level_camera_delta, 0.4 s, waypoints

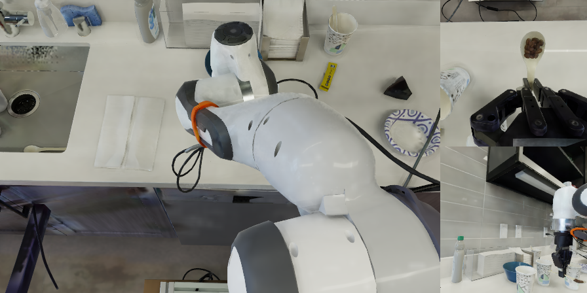R 26 835 470, 2 100 0, -100 2 4, 10. Camera 954, -1 89 45, 100 1 0

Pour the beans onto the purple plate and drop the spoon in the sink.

R614470513500497502491
